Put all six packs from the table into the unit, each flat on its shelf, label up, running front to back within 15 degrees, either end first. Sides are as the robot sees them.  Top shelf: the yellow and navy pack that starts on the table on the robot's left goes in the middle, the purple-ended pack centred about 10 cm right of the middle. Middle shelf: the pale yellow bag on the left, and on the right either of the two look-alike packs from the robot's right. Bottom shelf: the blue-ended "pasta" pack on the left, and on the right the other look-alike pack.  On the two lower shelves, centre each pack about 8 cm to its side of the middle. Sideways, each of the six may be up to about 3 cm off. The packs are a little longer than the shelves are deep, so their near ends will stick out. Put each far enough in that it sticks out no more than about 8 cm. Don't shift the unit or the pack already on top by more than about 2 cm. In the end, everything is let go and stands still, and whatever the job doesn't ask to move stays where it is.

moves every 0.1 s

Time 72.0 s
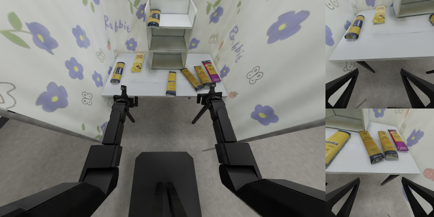C560 R578623348511552585599484497099e583602231 L443628346493556583599512500099e435603229

B505500502
L498499501 B510500501
L498499501 B515500501
B519500500
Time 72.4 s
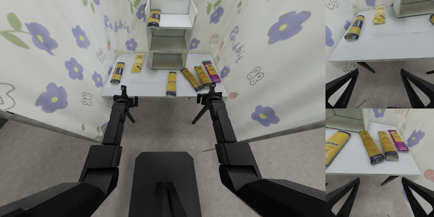C560 R581626354510552585599484498099e586605236 L445631351493556583599512501099e439606234

B520500500
B520500500
B520500500
B520500500
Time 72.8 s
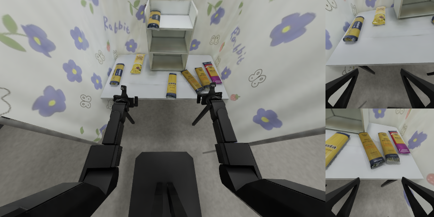C561 R580627353511552585599484498099e586606235 L444632349493556583599512501099e438607232

B520500500
B521500500
B521500500
B521500500
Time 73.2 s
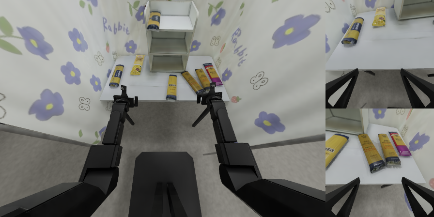C559 R577625355511552585599484497099e581605237 L441631352493556583599512500099e433606235

B521500500
B520500500
B520500500
B520500500
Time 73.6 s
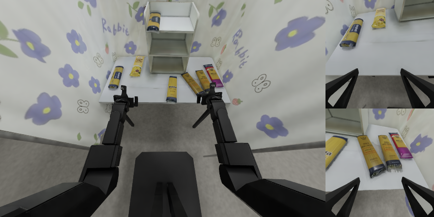C560 R581627355510552585599484498099e587607237 L446633351492556583599512501099e440608234

B520500500
B521500500
B521500500
B521500500
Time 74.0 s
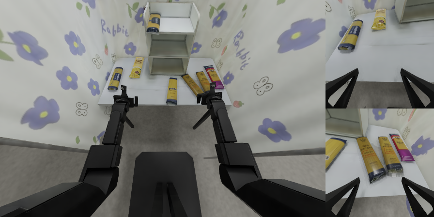C561 R577628352511552585599484497099e582608234 L441633348493556583599512501099e435608231

B521500500
B520500500
B520500500
B520500500
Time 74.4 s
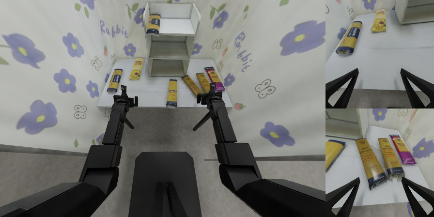C561 R574628351511552585599484497099e579607233 L439633348493556583599512500099e431608231

B520500500
B520501500
B520501500
B521500500
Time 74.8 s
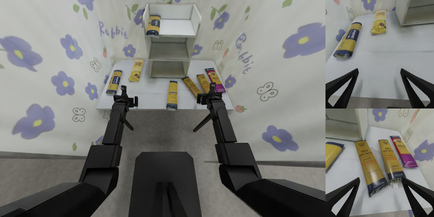C560 R580628349511552585599484497099e585607231 L444633346493556583599512501099e438608229

B521500500
B521501500
B521501500
B520501500
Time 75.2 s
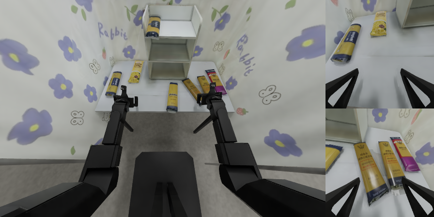C560 R576628352511552585599484497099e580608234 L440634350493556583599512500099e432609233

B520501500
B520501500
B520501500
B521501500
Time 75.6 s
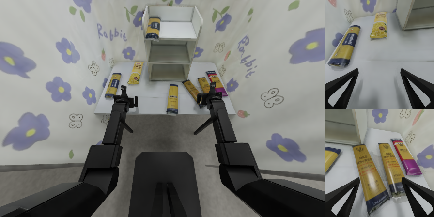C560 R576628351511552585599484497099e580607233 L440633349493556583599512500099e432608232

B521501500
B521501500
B521501500
B520501500
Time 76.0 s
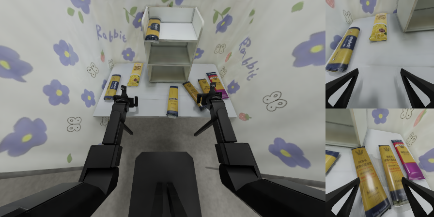C560 R578630350510552585599484498099e584610232 L442636346492556583599512501099e436611229

B520501500
B520501500
B520501500
B520501500
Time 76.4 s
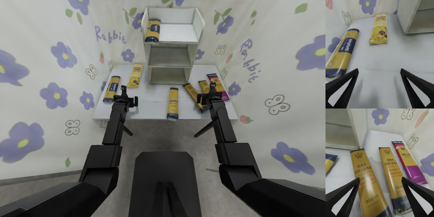C560 R579629354510552585599484498099e585608236 L443635349492556583599512501099e437609232

B520501500
B521501500
B521501500
B521501500
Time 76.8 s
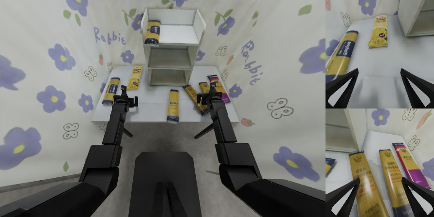C560 R575626351512552585599484496099e579606234 L440632350494556583599512499099e431606233

B521501500
B520500500
B520500500
B520501500
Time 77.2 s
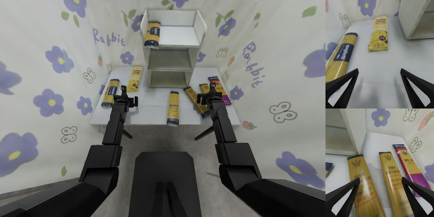C560 R581627357512552585599484496099e585606239 L445632355494556583599512499099e437607238

B520501500
B520501500
B521501500
B521501500
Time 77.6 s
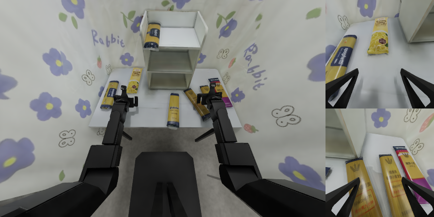C560 R576626353511552585599484498099e582606236 L440632350493556583599512501099e434607233

B521501500
B521501500
B520501500
B520501500
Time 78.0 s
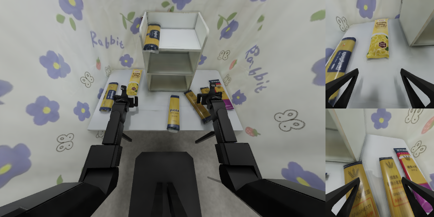C560 R580623351511552585599484498099e586603234 L444629348493556583599512501099e438604231

B520501500
B515501500
B511500500
B506500500
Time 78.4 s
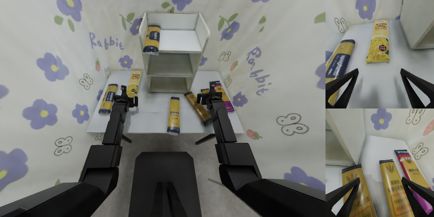C560 R576623351511552585599484497099e581603233 L441629348493556583599512500099e433604231

hold
hold
hold
hold
R500501496499499501483 L511500490500500500490
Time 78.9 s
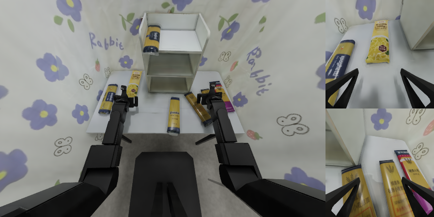C560 R576623351511552585599484497095e581603233 L440629348492556583599512501097e434604230

R499502492498497501483 L522500479501501499490
R499501491499497501491 L526499479501502498494
R503499489499498501500 L531500477501503498500
R502498488498497501500 L529494478502502499500
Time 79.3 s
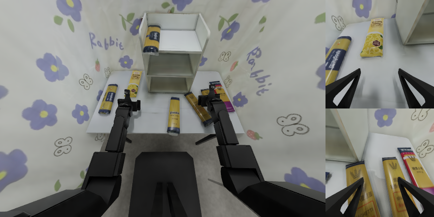C560 R575625347506555583599486502081e583603230 L448629340494556583599511500088e438605224

R502497488498497501500 L533495473502502498500
R504497491 L527498480501502498500
R503497490499498501500 L525496481
R501498488498496502500 L525494479502501499500
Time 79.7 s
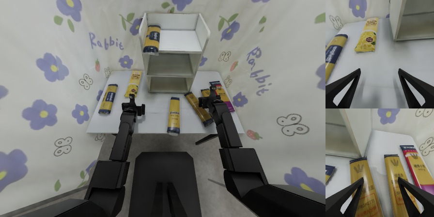C560 R574625344501558581599489507081e585602227 L456629333495555584599511499088e442606217

R503498485498496501500 L535496472502502497500
R505498490 L527499479501502497500
R503497490498497500500 L524496481502502498500e504499484
R500498488497496501500 L524494479502501499500e503498483
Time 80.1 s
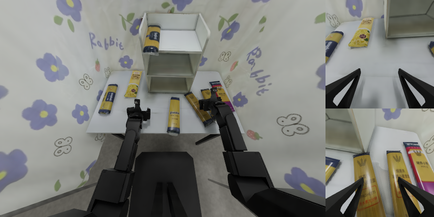C560 R574626339496561579599491512081e587601224 L466629325497554584600508498088e447605209

R503497485498496501500 L533497472501503499500
R503498489 L522499480
R503498490498498500500 L525496481501502497500
R501498488498496501500 L526494479502502498500e504497485
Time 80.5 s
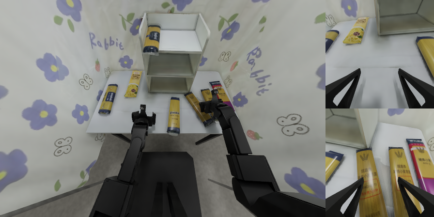C560 R573627335491564576598493517081e590600221 L474629317499553585600508496088e449605203

R501497485498495501500 L533496471501502497500e505496480
R504499488498498500500 L525498480501503498500
R503498490498498500500 L522496482
R500497489498496500500 L525495479502501498500
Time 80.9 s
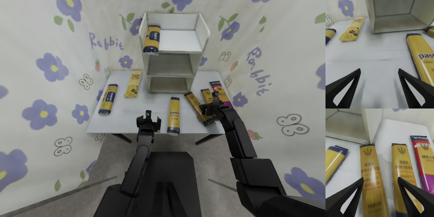C560 R573627331487567573597495522081e592599219 L483629309501552586600507494088e451603198

R502498485498496500500 L536497471501502496500e508495483
R503498489498497500500 L525498479e499497492
R501498489498497500500 L523497482501503499500
R500497489498496500500 L521498479
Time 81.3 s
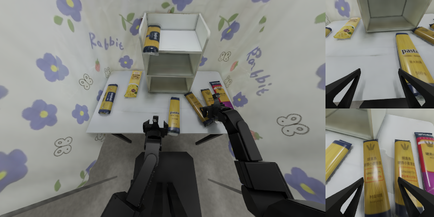C560 R572628326483570570596497527081e595598216 L492628301503550586600505493088e453602194

R502498490e506496493 L519501480e497498494
R503498495e504498496 L513500490499501497500e489501505
R502496499e501499498 L505498500e482504513
R500497494499498501500 L510498493
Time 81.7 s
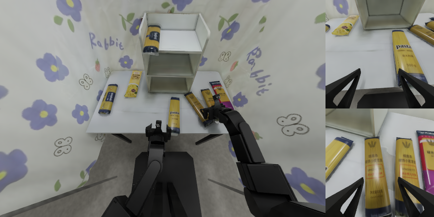C560 R572628324481571568596497529081e596597215 L496629296504551586600504494088e451602193

R500497493 L516497491
R503497495e504497496 L514499493e497501504
R503497498e503498498 L505501495e488502510
R502497499e503499499 L504502498e484503513
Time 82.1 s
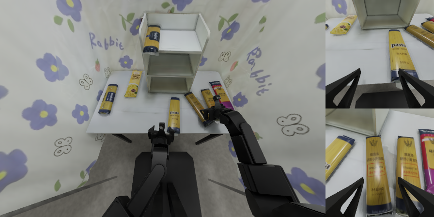C560 R572628323480571567595498530081e597597214 L499629293504551586600503493088e449602194

R501498494499498500500 L511500493502502500500
R501498493e505497496 L513499493e497501505
R502499496e503498497 L510502493e494502508
R500498499e501500499 L505501498e490503513
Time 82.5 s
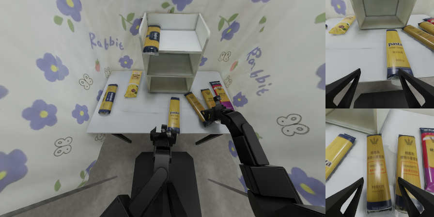C560 R573628321479572566595498531081e598596213 L502629291505550586600502493088e448603196

R499499494499498500500 L512501492500502500500
R499499494e504498496 L512499493e498502506
R501499496e503498497 L510500494e496502509
R500499494499498500500 L514500490501502499500
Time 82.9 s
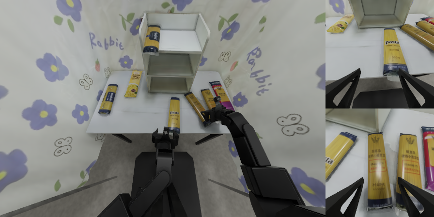C560 R572628320478573564594499533081e599596212 L505629288506550586600501492088e446603199

R500499493 L514501491
R502500495e503498496 L510503492e501501503
R501500498e501499499 L505501496e496502510
R500499496499499500500 L512500493
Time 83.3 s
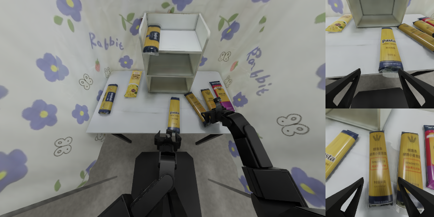C560 R572628318477574563594500535081e599595211 L508629286507550586600501492088e447604200

R500499496e503498498 L508500496e498502509
R500499495499498499500 L511502493
R500500496e502499498 L510499497e499502508
R499500495499499500500 L509502495501502499500
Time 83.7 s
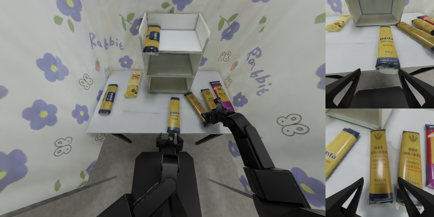C560 R572628317476575562593500536081e600594211 L511630283507550586600501491088e447604202

R499500496e502499498 L508499498e498502509
R499499496499499500500 L507501496
R500499497e503498499 L505500498e498502510
R501499497 L506501497
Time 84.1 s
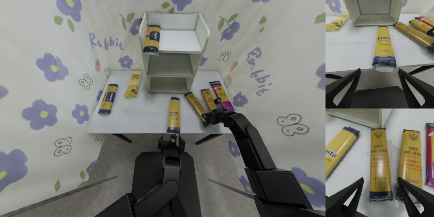C560 R573628316476576561593500537081e601594210 L513630281508549587600500490088e447604203

R499500497e501499498 L506499499e498502511
R499501496500499501500 L504501498
R499500497499498501500 L507500498
R501500497e502499499 L503502498e499501507
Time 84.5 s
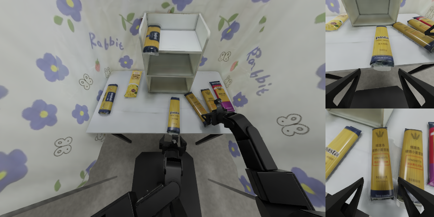C560 R572628315475576560592501538081e602594210 L514631280508550586600500490088e447605205

R501500498 L505501497
Re500500499 L505499500e498502511
R500501498 L504500499
R499501498e500500498 L504499500e498502512
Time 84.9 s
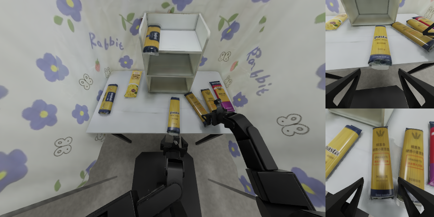C560 R572629314474576559592501539081e602593210 L516631279508549587600500490088e447605208

R499501497499499500500 L504501498
R499500498 L505500499
hold
hold
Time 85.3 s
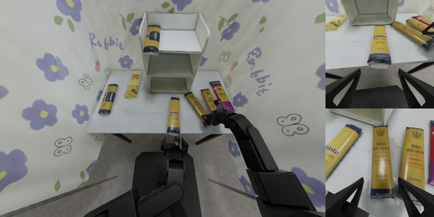C560 R572629314474576559592501539081e602593209 L517631279509549587599500490088e448605209

hold
hold
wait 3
R496510510 L500502506500500499508
R492519521 L501504510500500499508
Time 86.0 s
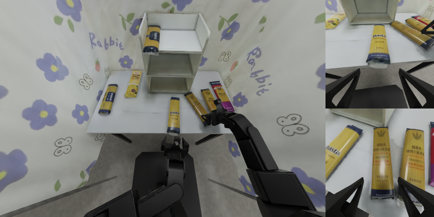C560 R572629315474576560592500540081e602593210 L518632279510550586599499489093e448606210

R493521522 L499503511501500500506
R494520516 L498505511
R495521509 L498507513
R495522506 L498507517
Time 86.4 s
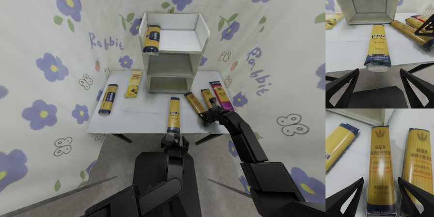C560 R570635321474576560592500540081e600595216 L518634282511549586599499488096e448606212

R495519508 L499506518
R496516506 L500506517
R497517504 L500507516
R487513499499504500500 L500506518
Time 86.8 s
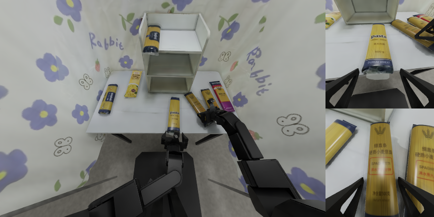C560 R570639322476576560592500538081e598596217 L518637288511549586599500488096e449606216

R476509495499509500500 L500505520
R464504492500510502500 L500503522
R461501491500509502500 L500504521
R479500490503505502500 L500504521
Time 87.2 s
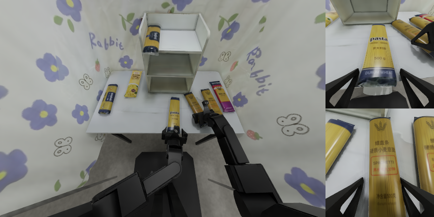C560 R561640320484576563597500525081e588600213 L519639295511549586599500488096e450607221

R493499489506500503500 L500504521
R503502487511500503500 L500502521
R505502491516500504500 L500500520
R504503490517500504500 L501500519
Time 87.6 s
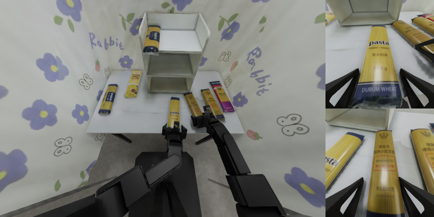C560 R559638317478559578597502526081e587600205 L520640301511549587599500488096e452607226

R505506491515501503500 L501500517
R506511492507501501500 L500499513
R505514498 L499499509
R503509505 L499500508
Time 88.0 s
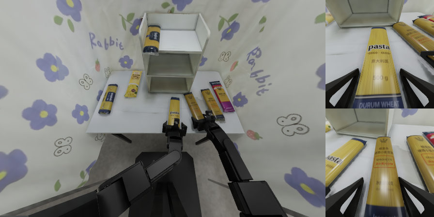C560 R560638315477550584597502526081e587599201 L520640305510549587599500488096e453607229

R503507509 L500500508e500499510
R502505511 L500499509e500499511
R501505511 L502497508
R500507509 L500499506
